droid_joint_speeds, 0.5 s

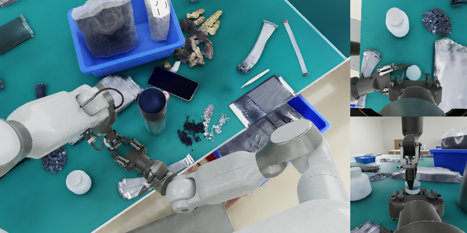R joints -18 62 -78 83 59 25 43, 513 64 7, 82 48 -31, 50 -87 -1, 47. L joints 142 85 -61 -72 88 -35 -21, 516 67 35, 0 0 -100, 95 32 0, 64. Camera 118 4 1064, 36 -14 -92, -37 -93 0

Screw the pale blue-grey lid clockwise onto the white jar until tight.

[0.00, 0.00, 0.00, 0.00, 0.00, 0.00, 0.00, 0.97, 0.13, -0.15, -0.31, 0.00, -1.33, -0.33, 1.15, 0.28]
